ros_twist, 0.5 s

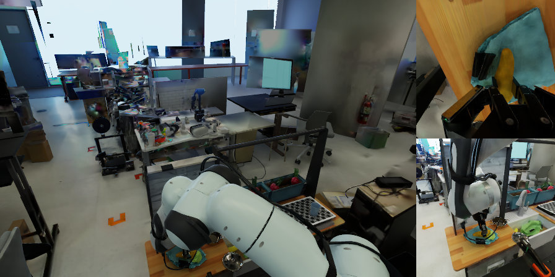R 582 169 41, -3 -17 -99, 99 -16 -1, 25. Camera -129 317 997, 85 -30 -43, -33 -94 0

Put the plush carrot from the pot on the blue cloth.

twist: {linear: {x: 0.000, y: 0.002, z: -0.002}, angular: {x: 0.00, y: 0.00, z: 0.00}}
gripper: {position: 0.054}
